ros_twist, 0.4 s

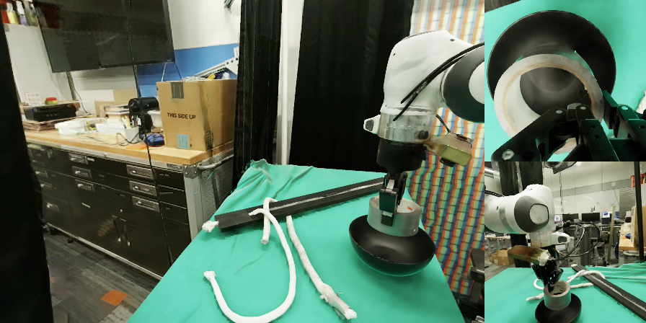R 409 52 135, 0 1 -100, 8 100 1, 13. Camera 377 611 423, 56 -77 -30, -82 -57 -4

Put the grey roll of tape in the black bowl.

twist: {linear: {x: -0.001, y: 0.000, z: -0.068}, angular: {x: 0.00, y: 0.00, z: 0.00}}
gripper: {position: 0.000}
